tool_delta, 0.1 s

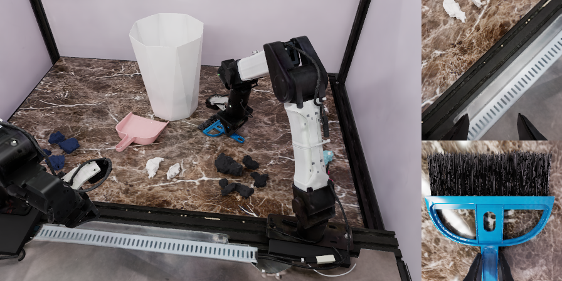R 61 753 832, -12 99 11, 68 0 73, 17. L -277 658 473, 37 87 32, 64 2 -77, 52. Camera 767, 0 69 72, 100 0 0

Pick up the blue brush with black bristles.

R502499485500500500483 L509497501497504496501
